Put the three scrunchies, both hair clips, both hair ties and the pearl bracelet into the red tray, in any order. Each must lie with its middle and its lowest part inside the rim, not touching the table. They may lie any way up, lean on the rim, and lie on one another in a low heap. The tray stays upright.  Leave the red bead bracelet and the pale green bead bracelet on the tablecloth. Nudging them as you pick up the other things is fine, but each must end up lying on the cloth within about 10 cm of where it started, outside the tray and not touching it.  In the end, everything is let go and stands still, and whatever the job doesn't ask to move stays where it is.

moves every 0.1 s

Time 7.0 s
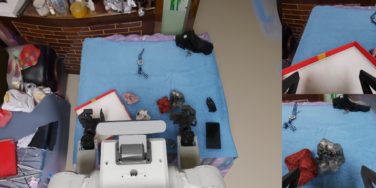C565 R550803374499538593600501501089e549790215 L427805371496538593600500505089e439791212

R498501502498493497500 L489499497
R496504504496486493500 L479497493
R497504506496482491500 L472496491
R500503506496482490500 L474496490
R498506505495482491500 L477496491
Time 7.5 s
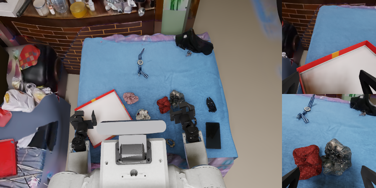C565 R547803376480543588596492526089e567790220 L415804368495538592600500505089e434789210

R499506506496483491500 L478496491
R498505506496483491500 L476495491
R498505506495483490500 L476495490
R499505506496483490500 L476496491
R500504507496482490500 L476497491
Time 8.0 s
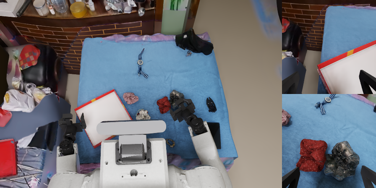C565 R544804378461553576581481555089e591786232 L401801363495538592600500505089e428787207

R500505506496482491500 L476497491
R500504507496483491500 L476497491
R501504507496483490500 L476498490
R500504507496483490500 L476498491
R502503508497483490500 L476498491
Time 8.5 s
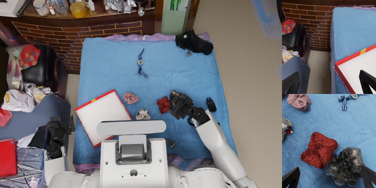C565 R541807380449564557556475579089e610779249 L387799359495537593600500505089e422785204

R503502509497483491500 L475498491
R502502509496483491500 L476498491
R502501510497484491500 L475499491
R502500510497484491500 L476499491
R502500510497484491500 L475498491
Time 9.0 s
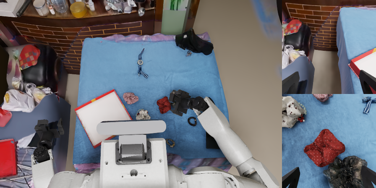C565 R539809382444575535525475594089e620771267 L374797354495537593600500505089e416783202

R502501510497484491500 L478498491
R502499512498484491500 L480499492
R503498510499491494500 L491500495
R502498509498491495500 L499501498
R500504505496486493500 L503501499e507503502
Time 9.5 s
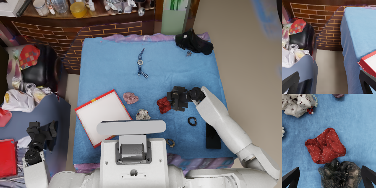C565 R538810384447583518498478598089e622766282 L366796352495538593600501505089e413781202

R499504507496483491500 L504501500e509504503
R500497514498484492500 L503501500
R500496515498484493500
R497499512497484492500
R495501509496484492500
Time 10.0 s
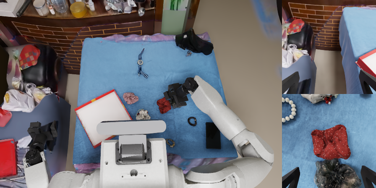C565 R538811387459591497465487593089e618764297 L367797351496537593600500505089e415782202

R495500509497484493500
R497499509499491496500
R498499508498491495500
R498503504496486493500e494489526 Le506503502
R497503505498490495500e498487522 Le507503503
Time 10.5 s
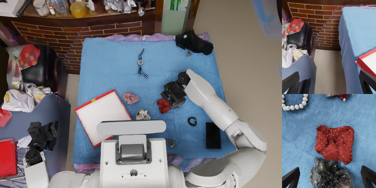C565 R536814388471595485445497583089e614762308 L367797352496538593600500504089e415782202

R498497508499493497500
R501496508499493497500
R501499504499496498500
R498502500e501495506
R499503498e502495503
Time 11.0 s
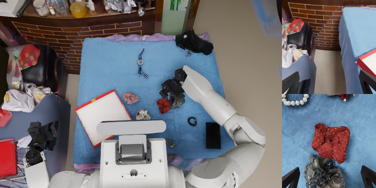C565 R535813390475595482438498578089e612759313 L367797352496537593600500505089e416783203

R500502498
R503499502
R503499501
R501502499
R501502499
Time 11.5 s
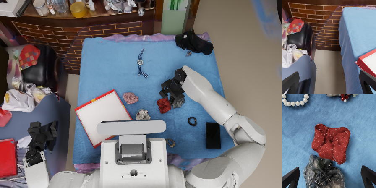C565 R535812391475595483438498578089e613759313 L367797352496538593600500504089e416783203

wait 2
R498515497499499500500
R496529495499498499500
R493537493
R488540489e494508498
R488536489e495506499
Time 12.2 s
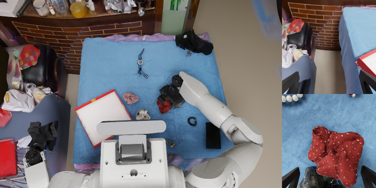C565 R533827387476595481437500578089e611761312 L367797352496538593600500504089e416783203

R492529494
R494516500
R495511500
R497508498
R497508498
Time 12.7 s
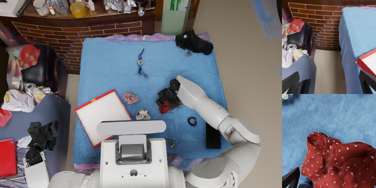C565 R532833387476595481437499578089e609763312 L367797352496538593600500504089e416783203

R498506498500499501495
R498504498500499501495
R498502498500500500490
R499502499500500500490
R499502499500500500490
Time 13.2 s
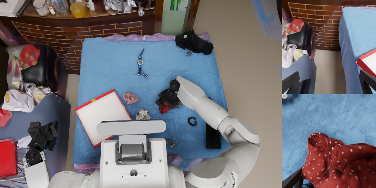C565 R531834387476595481437499578074e609764312 L367797352496538593600500504089e416783203

R498501499500500500490
R499501499500500500490
R499501500500500500490
R500500500500500500490
R500500500500500500490
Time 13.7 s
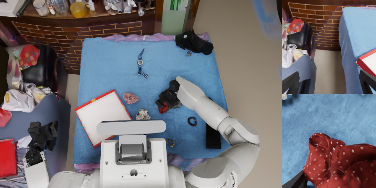C565 R531834387476595481437499578064e608764312 L367797352496538593600500504089e416783203

R500500500500500500495
R500500500500500500495
R500493500500500500495
R500486500500500500505
R500472500
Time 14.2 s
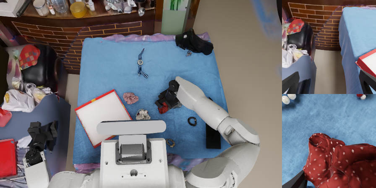C565 R530832385476595480436500577063e609763312 L367797352496538593600500504089e416783203

R501459501
R503469505e511484506
R504485507e507489505
R503497504
R502501499
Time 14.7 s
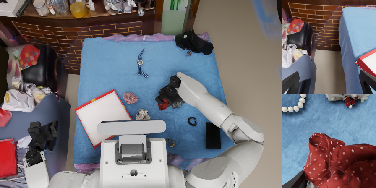C565 R530822387476595482436498577063e612759314 L367797352496538593600500504089e416783203

R501501499
hold
hold
R497486498
R493471497
R480472494
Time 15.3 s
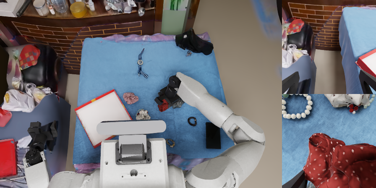C565 R529818384477595480437501578063e612759314 L367797352496538593600500504089e416783203

R470477496
R465487493e492497514
R461492490e490498515
R462492491
R462490494
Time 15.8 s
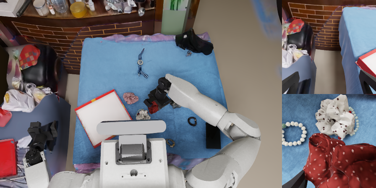C565 R513814379476595480438501578063e608759319 L367797352496538593600500504089e416783203

R461492492
R461494489e484501515
R461496488e484500516
R463494492
R462492495
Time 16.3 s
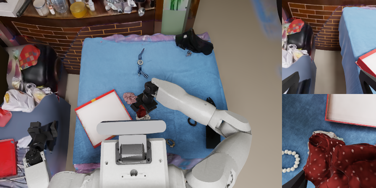C565 R496813372477595480438501578063e599761324 L367797352496538593600500504089e416783203

R461495492
R460497489
R460498488501498501500e478501515
R461498490e478499516
R462496493
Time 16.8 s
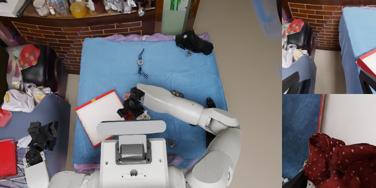C565 R478814365477595480436501577063e588764329 L367797352496538593600500504089e416783203

R462495494
R462499492
R462502489
R462502489
R461501490e471501511
